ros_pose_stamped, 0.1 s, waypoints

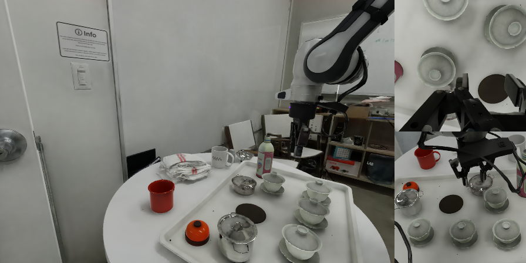R 551 -63 209, -1 7 -100, -44 89 7, 45. Camera 425 611 435, 61 -75 -26, -77 -64 2
pose: {position: {x: 0.5507, y: -0.0625, z: 0.2090}, orientation: {x: -0.227, y: 0.973, z: 0.034, w: 0.002}}
gripper: {position: 0.0454}

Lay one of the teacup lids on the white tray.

pose: {position: {x: 0.5825, y: -0.0800, z: 0.1805}, orientation: {x: -0.233, y: 0.972, z: 0.031, w: 0.010}}
gripper: {position: 0.0465}
